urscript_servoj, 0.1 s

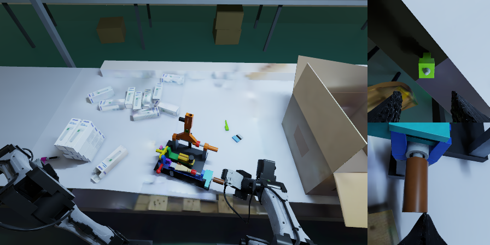R joints -12 70 35 -33 -39 -83, 257 -176 87, 41 56 -72, 91 -30 28, 0. L joints 57 115 98 -72 0 8, 207 558 102, 0 1 -100, 76 -65 0, 46. Camera -53 -8 872, 62 3 -78, 4 -100 -1
servoj([-0.2099, 1.2288, 0.6040, -0.5773, -0.6836, -1.4467]) # right
rq_move(255) # right
servoj([0.9998, 2.0156, 1.7078, -1.2482, 0.0013, 0.1352]) # left
rq_move(129) # left

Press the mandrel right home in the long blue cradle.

servoj([-0.2004, 1.2379, 0.6161, -0.5893, -0.6858, -1.4371]) # right
rq_move(127) # left
